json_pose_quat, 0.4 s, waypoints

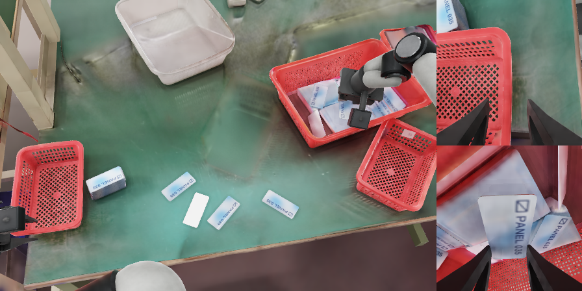R 565 -317 90, 29 1 -96, 33 94 11, 34. L 351 449 85, 17 -59 -79, -98 1 -21, 36. Camera 24 112 850, 52 -9 -85, -17 -98 0
{"right": {"position": [0.565, -0.317, 0.090], "rotation": [0.143, 0.173, 0.974, 0.031], "gripper": 0.034}, "left": {"position": [0.351, 0.449, 0.085], "rotation": [0.148, 0.643, -0.694, 0.289], "gripper": 0.036}}

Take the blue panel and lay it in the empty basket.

{"right": {"position": [0.546, -0.241, 0.156], "rotation": [0.103, 0.297, 0.948, 0.059], "gripper": 0.000}, "left": {"position": [0.362, 0.377, 0.134], "rotation": [0.012, 0.580, -0.743, 0.333], "gripper": 0.028}}
